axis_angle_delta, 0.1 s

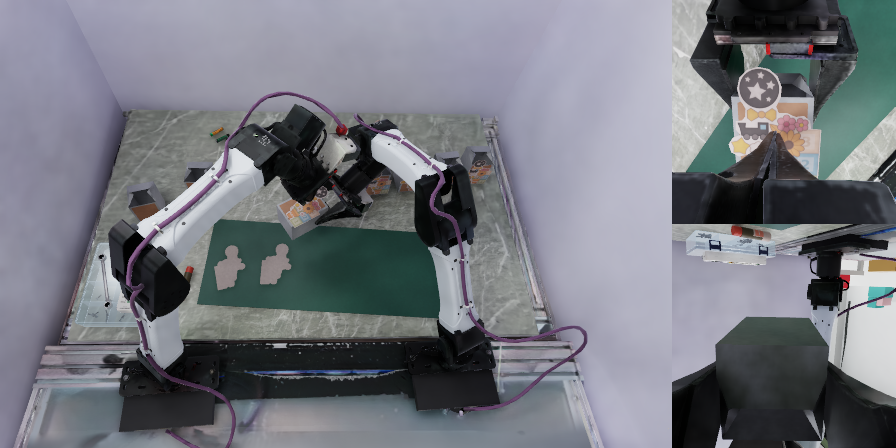R 316 -11 157, -40 71 -57, -87 -49 0, 63. L 310 -6 228, 28 -46 -84, -87 -50 -1, 0. Camera -160 24 952, 48 -9 -87, -8 -100 6

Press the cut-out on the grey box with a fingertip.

right position: 0.0 0.0 0.0; rotation: 0.60 -0.79 -0.08 0.1; gripper: 5.1
left position: 0.0 0.0 -0.7; rotation: 0.91 0.41 0.01 0.4
